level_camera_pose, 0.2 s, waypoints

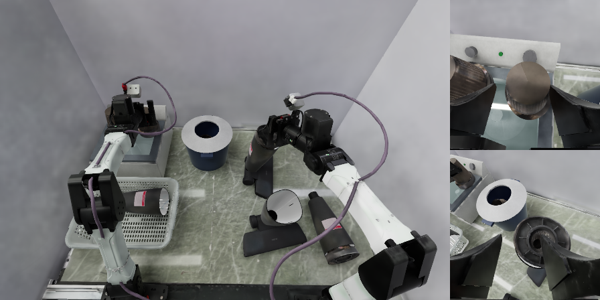R 157 531 515, -49 27 83, 87 15 47, 63. L -332 633 682, -9 37 93, 99 0 10, 87. Camera 867, 2 78 63, 100 -2 0
R539633379451527583587515547063 L417658420491537593599500510087

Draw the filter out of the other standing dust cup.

L418650413491536593600500510087
